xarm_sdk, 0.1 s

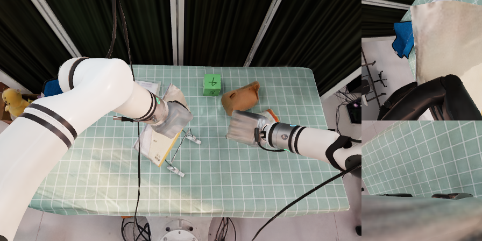R 402 -188 240, -10 -33 -94, 29 89 -34, 28, tips -16 98 120, -30 121 140, -35 81 90, -47 85 70, -64 83 60. L 449 74 305, 33 65 -68, -32 -61 -73, 9, tips 28 98 110, 52 110 131, 46 80 79, 61 79 68, 78 78 56. Camera 210 7 847, 38 0 -93, 3 -100 1
right.set_servo_cartesian([402.1, -188.4, 240.1, -160.1, 0.3, 162.0])
right.set_gripper_position(222)
right.move_thumb(-15.8, 97.6, 119.7)
right.move_index(-30.5, 121.2, 140.5)
right.move_middle(-34.5, 81.0, 90.1)
right.move_ring(-47.2, 85.4, 69.6)
right.move_little(-63.9, 82.5, 59.9)
left.set_servo_cartesian([449.1, 74.0, 305.1, -133.1, 0.5, -27.0])
left.set_gripper_position(70)
left.move_thumb(28.2, 98.0, 110.4)
left.move_index(52.0, 109.6, 130.8)
left.move_middle(46.0, 80.1, 79.2)
left.move_ring(60.9, 79.1, 67.9)
left.move_little(78.0, 78.3, 56.2)

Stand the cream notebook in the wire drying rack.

right.set_servo_cartesian([402.1, -188.3, 240.2, -160.1, 0.3, 161.9])
right.set_gripper_position(277)
right.move_thumb(-15.7, 97.7, 119.5)
right.move_index(-30.4, 120.9, 140.4)
left.set_servo_cartesian([448.9, 74.1, 305.2, -133.1, 0.5, -27.0])
left.set_gripper_position(0)
left.move_thumb(28.4, 97.8, 110.8)
left.move_index(52.1, 109.9, 130.9)
